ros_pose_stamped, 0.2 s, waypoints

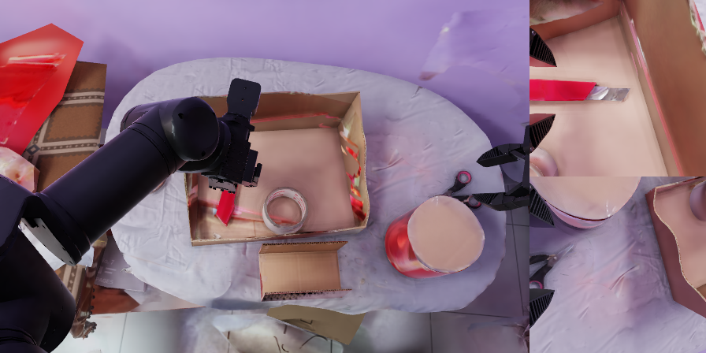R 409 -286 121, 19 40 -90, 95 -31 6, 63. L 446 167 50, 17 -5 -98, -25 -97 0, 50. Camera 156 193 850, 34 -10 -94, -4 -99 10
right_pose: {position: {x: 0.4089, y: -0.2865, z: 0.1210}, orientation: {x: -0.784, y: -0.578, z: -0.199, w: 0.107}}
right_gripper: {position: 0.0628}
left_pose: {position: {x: 0.4458, y: 0.1670, z: 0.0501}, orientation: {x: 0.988, y: -0.125, z: 0.090, w: 0.013}}
left_gripper: {position: 0.0501}

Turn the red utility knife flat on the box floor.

right_pose: {position: {x: 0.4122, y: -0.2906, z: 0.1155}, orientation: {x: -0.744, y: -0.640, z: -0.162, w: 0.099}}
right_gripper: {position: 0.0624}
left_pose: {position: {x: 0.4458, y: 0.1671, z: 0.0501}, orientation: {x: 0.988, y: -0.125, z: 0.090, w: 0.014}}
